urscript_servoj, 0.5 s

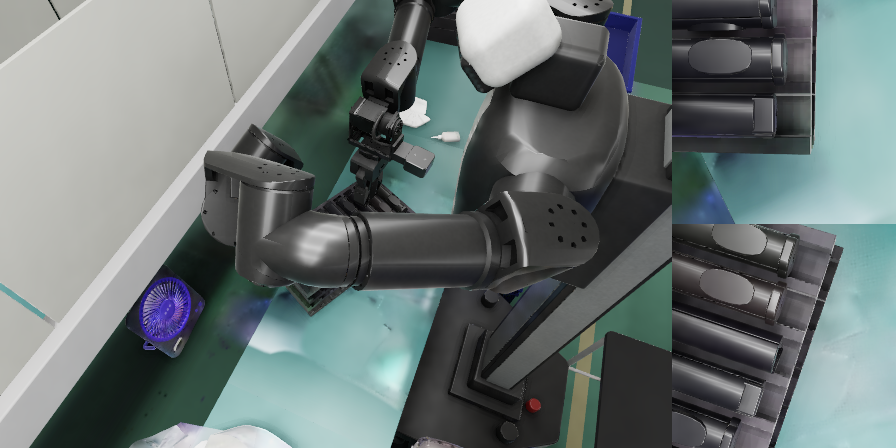R joints -91 -35 106 -132 11 17 78, 282 -36 186, 0 0 -100, 17 99 0, 26. L joints -116 33 -135 -100 -31 -45 -35, 390 157 157, -1 0 -100, 47 88 0, 28. Camera 94 573 1024, 23 -51 -83, -92 -39 -1
servoj([-1.5927, -0.6163, 1.8585, -2.2955, 0.1855, 0.3037, 1.3598]) # right
rq_move(183) # right
servoj([-2.0220, 0.5699, -2.3592, -1.7426, -0.5462, -0.7925, -0.6168]) # left
rq_move(179) # left

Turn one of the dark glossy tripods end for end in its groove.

servoj([-1.6386, -0.5635, 1.8569, -2.0872, 0.2904, -0.4518, 1.3029]) # right
servoj([-1.9940, 0.5635, -2.3619, -1.7348, -0.5663, -0.7728, -0.6082]) # left
rq_move(182) # left
